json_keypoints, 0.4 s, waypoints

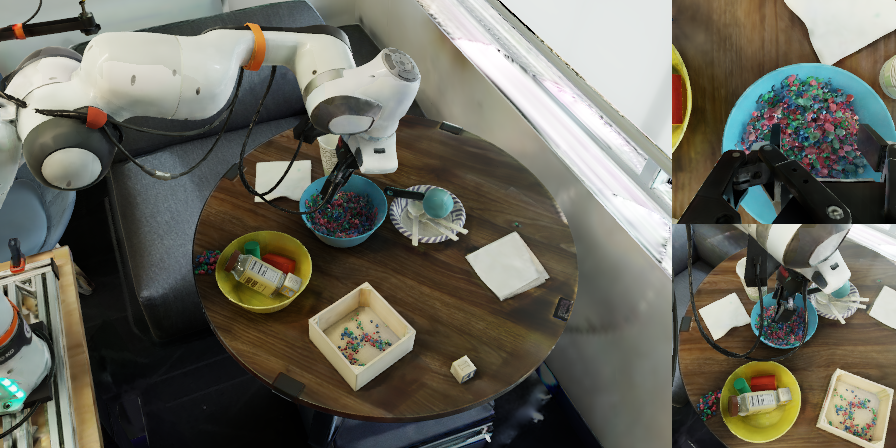R 663 56 102, -23 23 -95, 76 65 -3, 68. Camera 360 -745 1010, 23 60 -76, 93 -36 0
{"arm": {"points": [691.0, 28.4, 215.2, 629.8, 27.2, 103.0, 696.9, 84.1, 100.3]}}

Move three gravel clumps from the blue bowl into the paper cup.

{"arm": {"points": [690.8, 20.8, 138.1, 630.2, 19.3, 25.5, 697.7, 75.8, 22.9]}}
